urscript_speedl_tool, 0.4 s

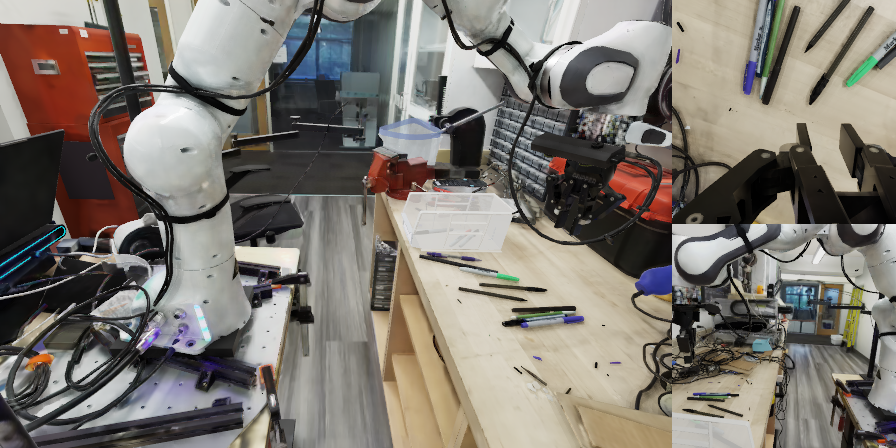R 473 287 580, -1 100 -2, -38 1 93, 28. Camera 469, 1 45 89, 100 -2 0

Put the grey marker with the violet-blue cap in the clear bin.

speedl(in_tool([-0.001, -0.096, 0.064, -0.01, 0.00, 0.15]), a=5)
rq_move(176)
